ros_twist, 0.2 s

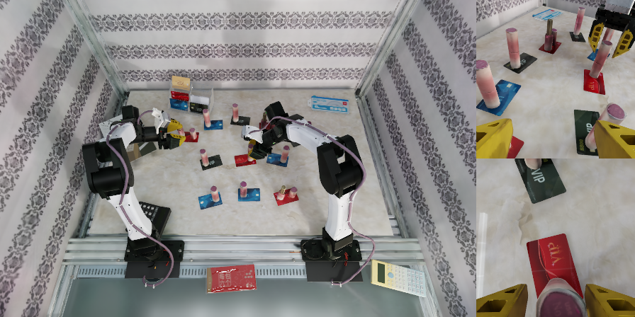R 366 -37 81, 5 64 -77, 100 -8 0, 39. L 405 229 146, 28 -91 -30, -94 -33 11, 57. Camera -174 0 957, 50 1 -87, 0 -100 -2

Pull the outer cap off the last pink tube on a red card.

right_twist: {linear: {x: 0.001, y: 0.002, z: 0.002}, angular: {x: 0.00, y: 0.00, z: 0.00}}
right_gripper: {position: 0.000}
left_twist: {linear: {x: -0.260, y: -0.150, z: 0.081}, angular: {x: -0.32, y: 0.00, z: -0.11}}
left_gripper: {position: 0.057}
